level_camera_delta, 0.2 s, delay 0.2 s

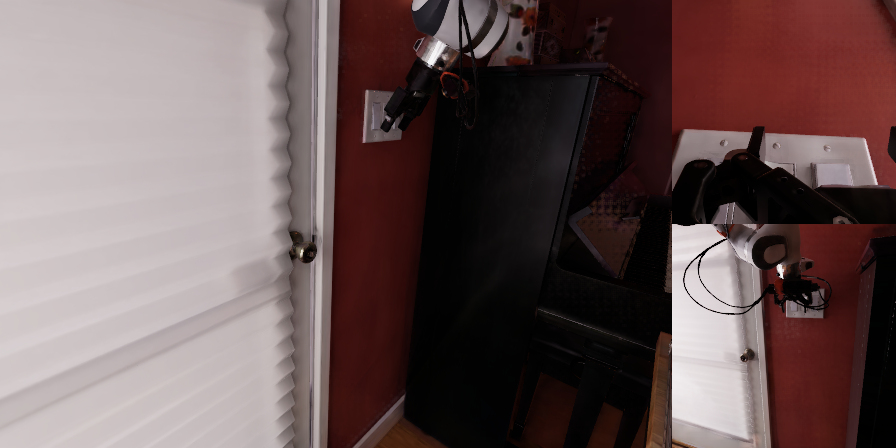R 140 56 915, -40 87 29, -58 0 -81, 88. Camera 410, 1 31 95, 100 -3 0

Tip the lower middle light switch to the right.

R491500499500499499499
